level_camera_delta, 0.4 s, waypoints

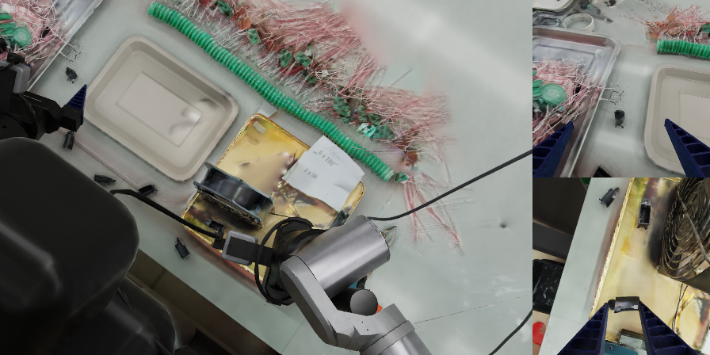R 13 1089 61, -30 95 8, 26 1 96, 36. L -361 1123 371, 29 55 79, 94 0 -34, 103. Camera 1197, 0 98 17, 100 0 0

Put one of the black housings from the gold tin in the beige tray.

R551410610525518498494 L500500500500500500500
